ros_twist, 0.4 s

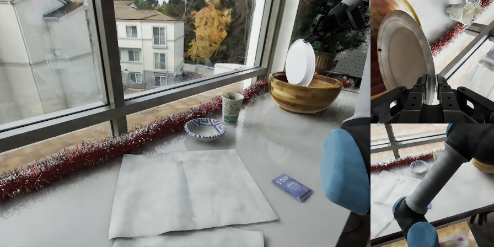R 482 -613 319, 55 39 -74, 33 71 62, 13. Camera 157 420 390, 64 -63 -45, -69 -72 3

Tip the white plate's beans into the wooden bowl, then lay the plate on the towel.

twist: {linear: {x: 0.001, y: 0.000, z: 0.000}, angular: {x: 0.00, y: 0.00, z: 0.00}}
gripper: {position: 0.000}
